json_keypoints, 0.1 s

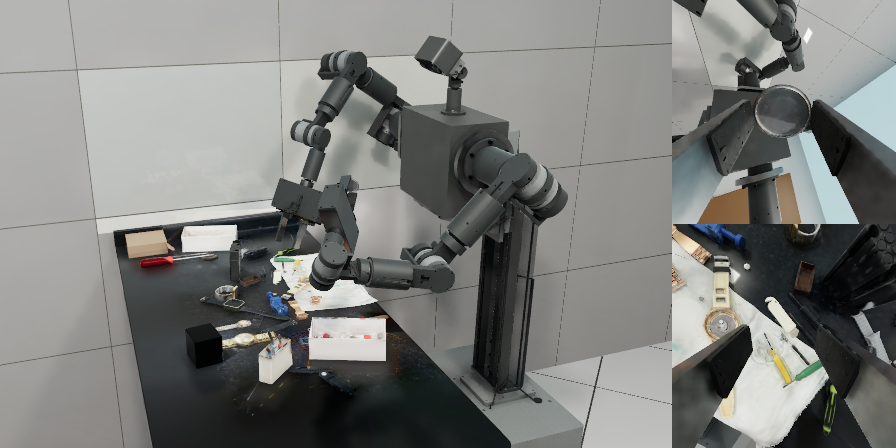R 454 -78 98, 40 16 -90, 58 -81 12, 53. L 354 130 299, -49 -77 40, 37 23 90, 47. Camera 946 1680 811, -32 -88 -34, -94 34 0
{"right": {"points": [406.6, -97.3, 206.5, 432.9, -48.8, 93.7, 475.6, -108.0, 102.2]}, "left": {"points": [413.0, 222.1, 250.8, 366.5, 137.5, 329.7, 341.4, 121.8, 269.1]}}

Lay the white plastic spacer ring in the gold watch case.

{"right": {"points": [403.7, -84.9, 204.8, 423.0, -31.9, 92.7, 465.1, -92.0, 95.6]}, "left": {"points": [413.0, 222.2, 251.0, 365.5, 136.9, 327.5, 342.3, 122.4, 271.6]}}
